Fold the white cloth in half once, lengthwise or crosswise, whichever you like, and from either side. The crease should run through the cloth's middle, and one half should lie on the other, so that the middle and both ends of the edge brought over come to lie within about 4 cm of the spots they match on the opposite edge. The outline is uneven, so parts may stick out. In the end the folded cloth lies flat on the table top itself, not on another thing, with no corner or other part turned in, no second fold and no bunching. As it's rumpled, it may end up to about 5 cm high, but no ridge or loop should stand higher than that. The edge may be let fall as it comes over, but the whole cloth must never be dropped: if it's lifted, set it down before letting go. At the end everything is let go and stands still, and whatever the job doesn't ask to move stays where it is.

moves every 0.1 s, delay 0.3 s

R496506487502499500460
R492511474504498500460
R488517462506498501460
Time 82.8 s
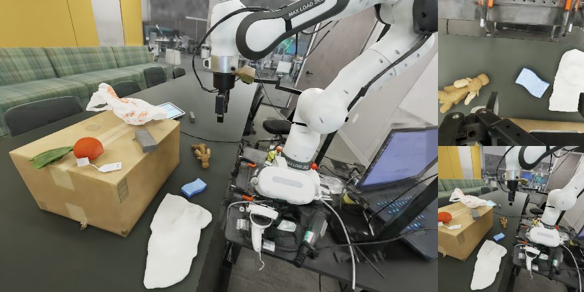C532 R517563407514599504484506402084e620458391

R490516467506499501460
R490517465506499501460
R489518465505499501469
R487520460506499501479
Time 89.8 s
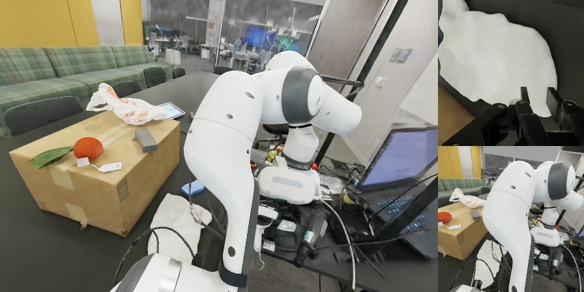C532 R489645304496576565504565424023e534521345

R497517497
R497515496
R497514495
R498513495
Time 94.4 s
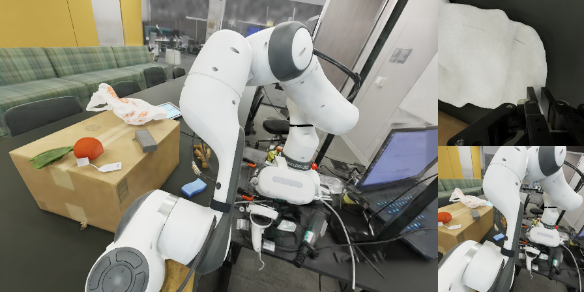C532 R482642306496593537500537407008e529504362

R530450554474501507491
R530453557474500507491
R530462556476500507491
R530469554477500506491
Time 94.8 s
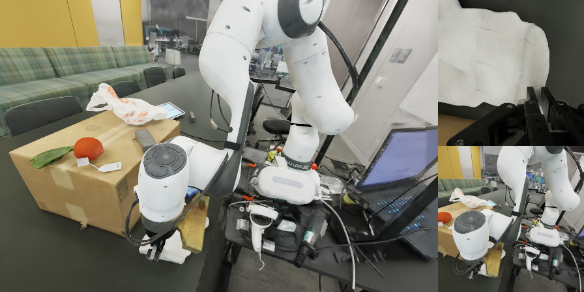C532 R483627319492599506494506400008e535482383

R529477544481499505491
R527485541482499505491
R525491539482499505491
R523494536482499505491
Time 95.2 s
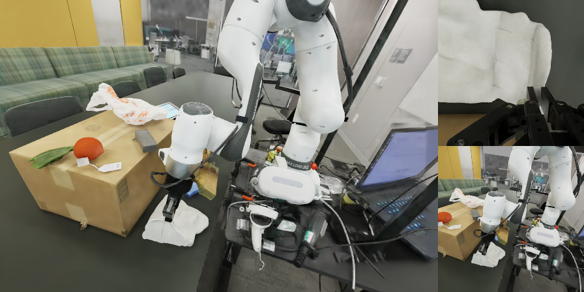C532 R486618335486597481493480402008e544471399

R522500535480498505491
R521506531478498505491
R519508525478498505491
R517512521475498506491
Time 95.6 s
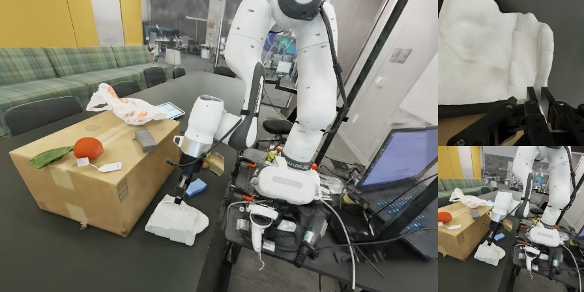C532 R489617350482593467493466406008e547471414

R515514519474498507491
R510511513475498507491
R505511510476499507491e568604615
R500509506478500508491
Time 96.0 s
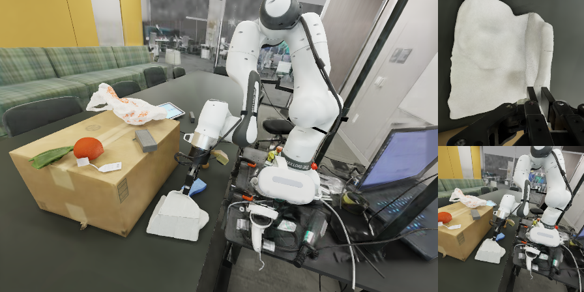C532 R494622364481586454495452413008e549481436

R495505503480500509491
R492499498483500509491e570582550
R491495496486500508491
R490493497490500507491
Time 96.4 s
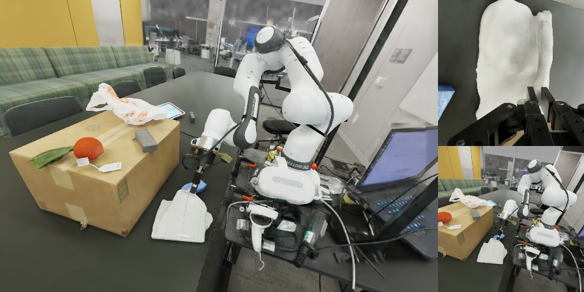C532 R499631374481577440495438422008e562504465

R491493498492500506491
R491492500494501505491
R492491501495501505491
R494491502495501504491
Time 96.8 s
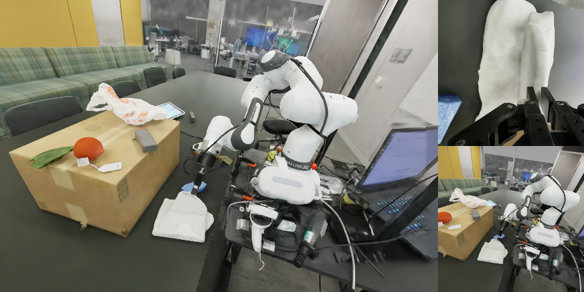C532 R499635375479569431498429429008e577523476

R495491502496501504491
R495491503496501504491
R495489501496501504492
R495488500497501504491
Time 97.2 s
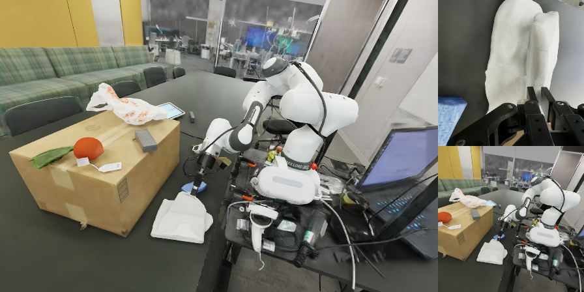C532 R499638376478567429498427432008e582529478

R495486499497501504491
R495485498498501504491
R495485499498501504491
R495485499499501504491
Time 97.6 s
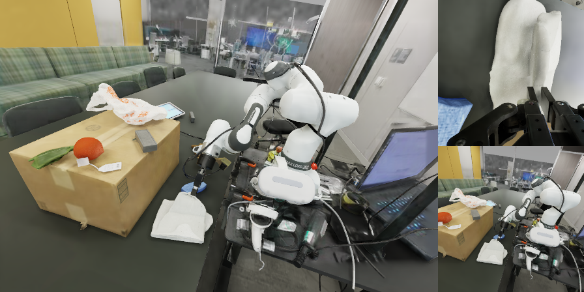C532 R499639377478565428498425433008e585532479

R496486499499501503491
R498488499
R500492499
R501496500
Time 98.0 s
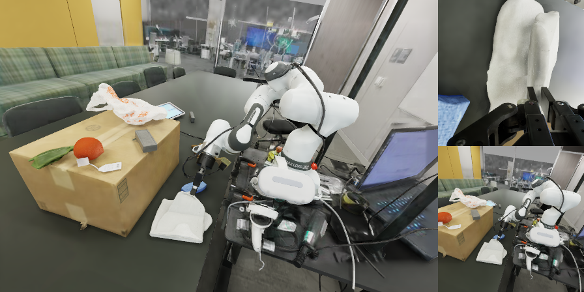C532 R498638377476564427499425434008e586533479

hold
hold
hold
hold
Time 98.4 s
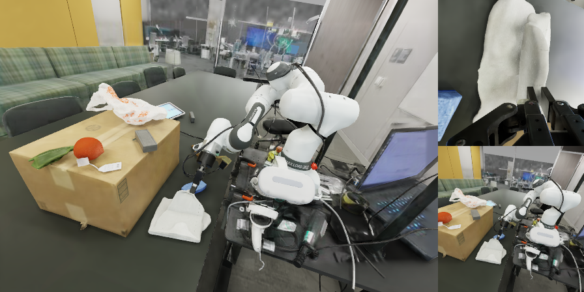C532 R498635377475563426500424435008e588533479

R500501501501499500538
R500501501501499500538
R500501501501500500537
R501501501501500500528
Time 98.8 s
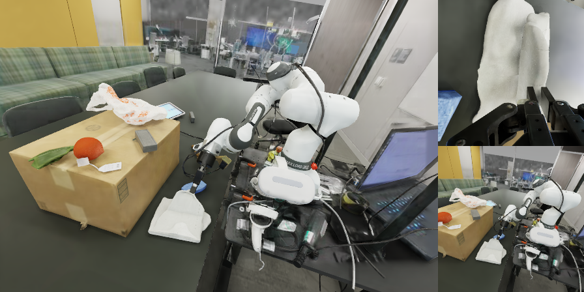C532 R498635377475563426500424435009e588533479

R501502501501500500520
R501502501500500500511
hold
hold
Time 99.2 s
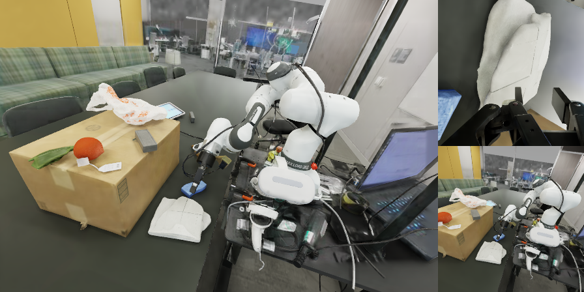C532 R498635377475563426501424435039e588533479

hold
hold
hold
hold
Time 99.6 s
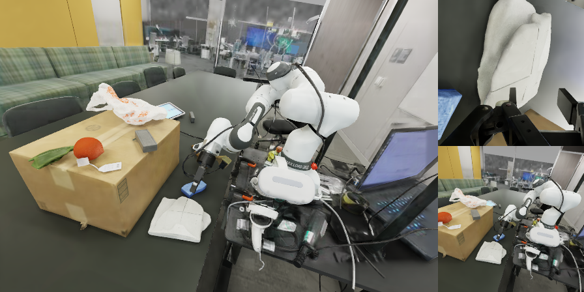C532 R498635377475563427501424435046e588533479

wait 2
R500489510504500499500
R502478520508500499500
R503456524516500497500
R507437524522500495500
R512425515528499493500
R518423508531498491500
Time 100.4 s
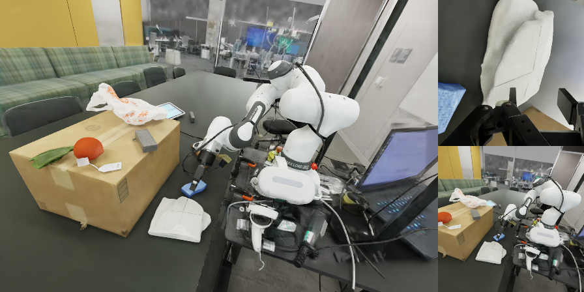C532 R496633380474565428501426433046e589528478

R522451505526498491500
R524479505518500491500e498422456
R520500507510501493500e496455471
R511503506504502495500
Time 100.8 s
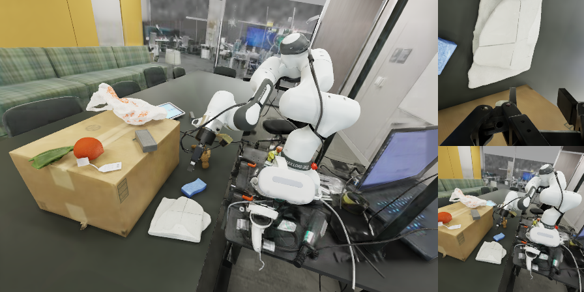C532 R493609383473577442502441420046e590503472

R503499504501503498500
R499496501
R498496500
R498496499
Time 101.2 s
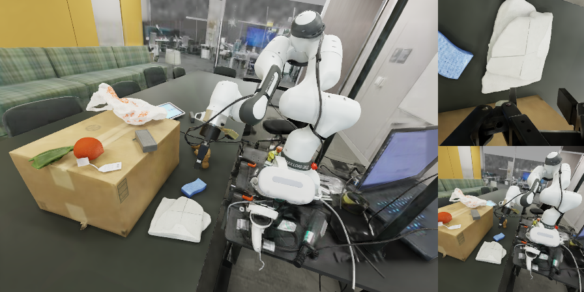C532 R499608384479585452500451413046e590487463

R498497499
R498498499
R499499500
hold
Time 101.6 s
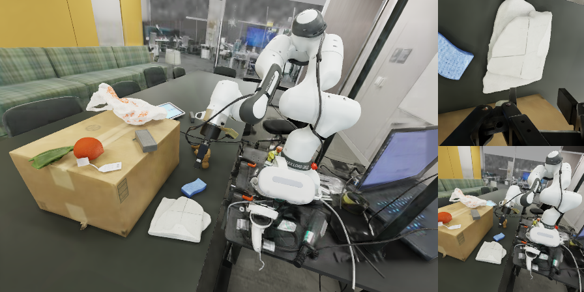C532 R499607385479585452498451413046e590486463

hold
hold
hold
hold
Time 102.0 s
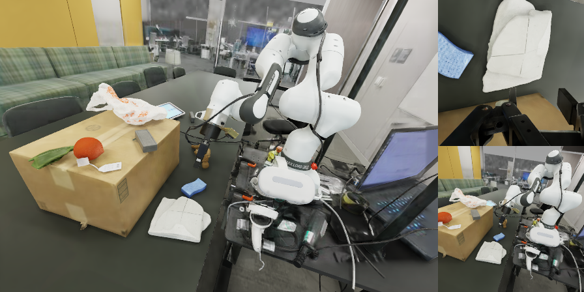C532 R499607384478585453498451413046e590485462

hold
hold
hold
hold
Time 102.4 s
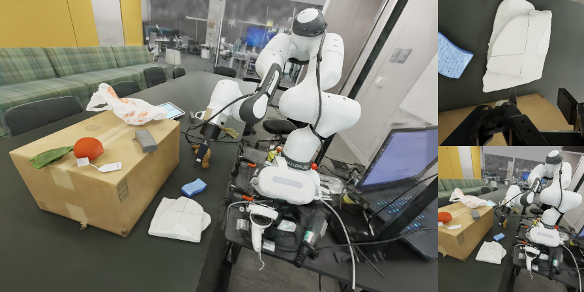C532 R499606384478585453498451413046e590485462

hold
hold
hold
hold
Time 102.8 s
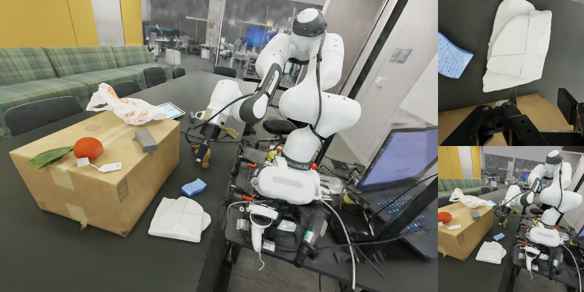C532 R499606384478585453498451413046e590485462

hold
hold
hold
hold
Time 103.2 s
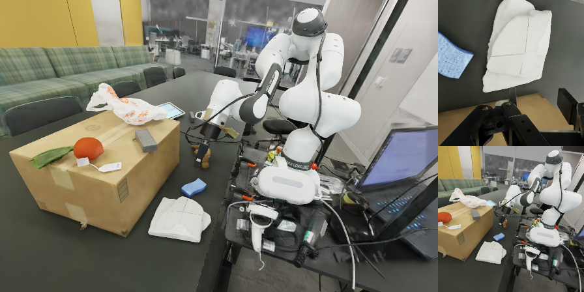C532 R499606384478585453498451413046e590485462

done
